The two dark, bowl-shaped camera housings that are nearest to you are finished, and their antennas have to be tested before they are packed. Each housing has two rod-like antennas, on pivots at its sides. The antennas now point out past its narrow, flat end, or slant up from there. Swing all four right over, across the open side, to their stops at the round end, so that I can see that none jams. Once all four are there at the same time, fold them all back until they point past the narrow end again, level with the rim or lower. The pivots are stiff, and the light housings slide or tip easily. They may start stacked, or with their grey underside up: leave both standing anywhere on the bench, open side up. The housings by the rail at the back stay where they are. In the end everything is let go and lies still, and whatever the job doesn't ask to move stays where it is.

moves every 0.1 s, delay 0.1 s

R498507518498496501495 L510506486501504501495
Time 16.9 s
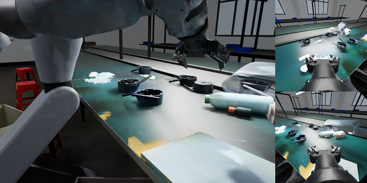C516 R544523387542558569586498449090e425496340 L403527629580559499500498400090e304497548

R496514536496491501495 L520512471501508502495
R493521554495486502490e519479494 L531519456501513502488e496489498
R492524561494485502492e525474494 L535521449502515502490e496486501
R489527564493484503488 L536525444502515504485
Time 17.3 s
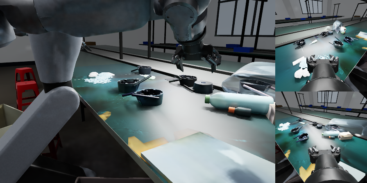C516 R543527399535561571591497458084e429492339 L410530619579560493491500400084e303496548

R489526565493484503491 L538523443502515504490
R490526564493484503487 L538523443502516503486
R489526564493484503491 L538523443502516503490
R489526562493485503488 L537523444502516503486
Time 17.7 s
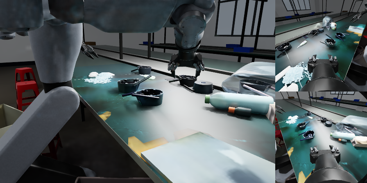C516 R540539428515570570598497482068e448483339 L426541595572565477468503405065e305492552

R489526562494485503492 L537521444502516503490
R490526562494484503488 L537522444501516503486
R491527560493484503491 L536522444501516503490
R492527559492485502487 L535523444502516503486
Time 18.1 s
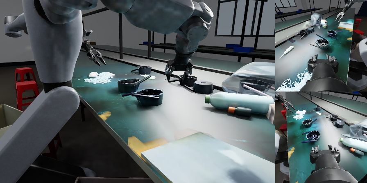C516 R536548454497576565600500504055e472473348 L441550574563569464448504415049e312488565

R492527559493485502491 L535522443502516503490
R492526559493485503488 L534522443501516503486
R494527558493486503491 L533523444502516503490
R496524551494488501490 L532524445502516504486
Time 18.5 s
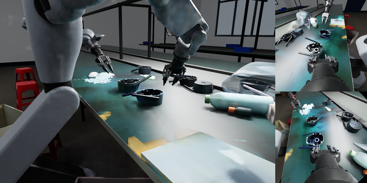C516 R532559479481582555597505525041e498465369 L457558552553572454431504428033e331478585

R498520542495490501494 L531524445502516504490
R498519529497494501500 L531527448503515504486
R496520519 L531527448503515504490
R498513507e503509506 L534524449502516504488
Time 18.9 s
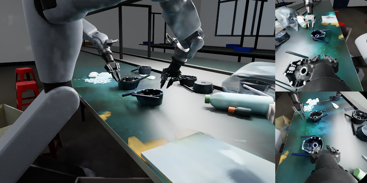C516 R530567494474584547593509537034e511464388 L470567530539575447417503444017e371462601

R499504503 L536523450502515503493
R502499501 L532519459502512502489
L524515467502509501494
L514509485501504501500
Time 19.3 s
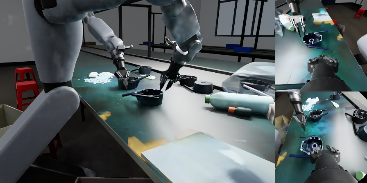C516 R530569496473584547593509537034e512466390 L483575511525578442408501461001e405461599

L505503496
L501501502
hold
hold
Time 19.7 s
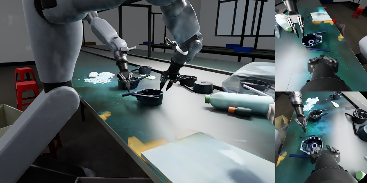C516 R530569496474584547593509537034e512466389 L485577508523578442407500463000e411463597

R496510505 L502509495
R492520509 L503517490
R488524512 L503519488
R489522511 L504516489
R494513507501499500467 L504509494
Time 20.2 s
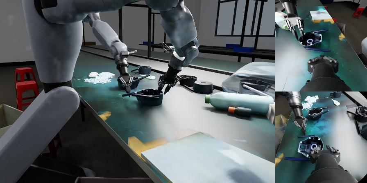C516 R527576499474584547593509536034e513469392 L486582505523579442407500463000e415466596

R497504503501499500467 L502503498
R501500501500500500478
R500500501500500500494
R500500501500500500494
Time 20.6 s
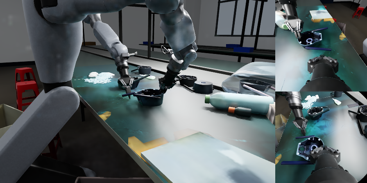C516 R526578500473584547593509537007e514471394 L486584504522579442407500463000e417468595

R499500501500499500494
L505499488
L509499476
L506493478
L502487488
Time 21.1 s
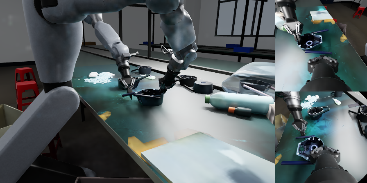C516 R526578500473584547592509537007e514471394 L489583499523579443407500463000e420468594

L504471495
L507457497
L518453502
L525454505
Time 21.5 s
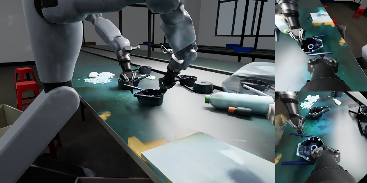C516 R526578500473584547592509537007e514471394 L490573498522579443407499463000e419464594

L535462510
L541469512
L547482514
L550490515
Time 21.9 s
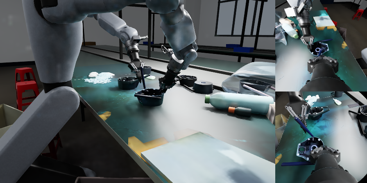C516 R526578500473584547592509537007e514471394 L503561503522579443407499463000e421459592

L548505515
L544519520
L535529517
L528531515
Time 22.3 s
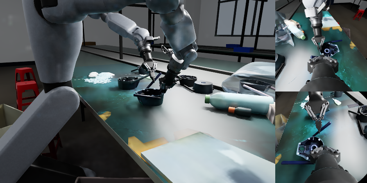C516 R526578500473584547592508537007e514471394 L521564509523578442407500464000e430462587

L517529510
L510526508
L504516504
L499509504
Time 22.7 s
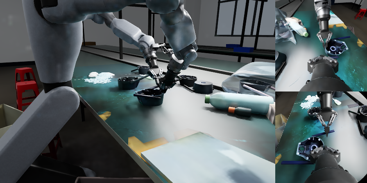C516 R526578500473584547592508537007e514471394 L528572511523578442407501464000e436468584

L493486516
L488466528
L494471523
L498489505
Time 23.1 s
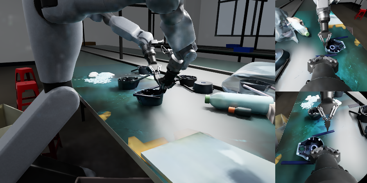C516 R526578500473584547592509538007e514471394 L526566518523578442407500463000e432465586

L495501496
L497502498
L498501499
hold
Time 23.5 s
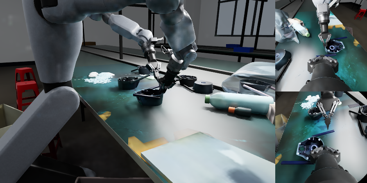C516 R526578500473584547592509538007e514471394 L526564518523578442407500463000e431464587

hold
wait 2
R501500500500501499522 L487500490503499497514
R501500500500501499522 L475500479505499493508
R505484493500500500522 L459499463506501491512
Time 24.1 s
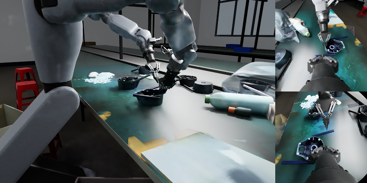C516 R526579500474584547593508537016e514470393 L523565516527579446408505461005e429463588

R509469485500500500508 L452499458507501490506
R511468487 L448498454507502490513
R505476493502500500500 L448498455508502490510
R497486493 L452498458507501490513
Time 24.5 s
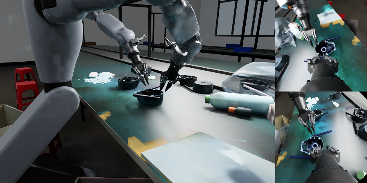C516 R529569495473584547593509537030e511467388 L507565503540580456410523462018e421462592

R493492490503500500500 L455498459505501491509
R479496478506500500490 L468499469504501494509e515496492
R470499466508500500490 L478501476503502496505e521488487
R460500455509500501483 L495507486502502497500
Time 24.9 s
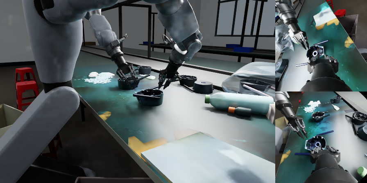C516 R526566490474582551593507537028e507466380 L493565490548579462414535464030e422464592

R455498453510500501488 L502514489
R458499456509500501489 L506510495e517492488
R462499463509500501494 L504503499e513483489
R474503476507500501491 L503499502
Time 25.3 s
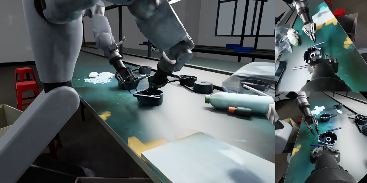C516 R510566469473574562593502537008e487470356 L492569486549578462414537466032e430462587

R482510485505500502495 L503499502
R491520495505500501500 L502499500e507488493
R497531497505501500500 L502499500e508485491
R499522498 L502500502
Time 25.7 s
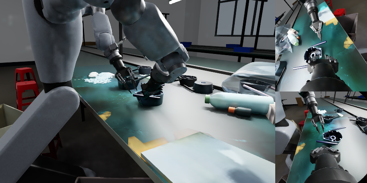C516 R504571463472567569593500538000e479472351 L492568486549578462414538466032e432458585

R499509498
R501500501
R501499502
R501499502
